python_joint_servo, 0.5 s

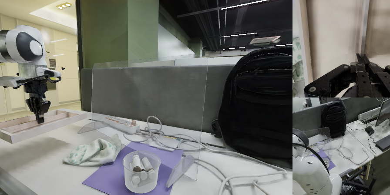R joints 37 8 1 -142 -1 153 38, 386 303 151, 4 1 -100, -2 100 1, 5. Camera 83 -337 327, 88 45 -14, 46 -89 1
arm.servo_j([0.646, 0.137, 0.022, -2.471, -0.019, 2.666, 0.659])
arm.gripper.move(0.005)

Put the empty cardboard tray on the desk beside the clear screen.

arm.servo_j([0.726, 0.552, 0.026, -2.159, -0.033, 2.733, 0.769])
arm.gripper.move(0.000)
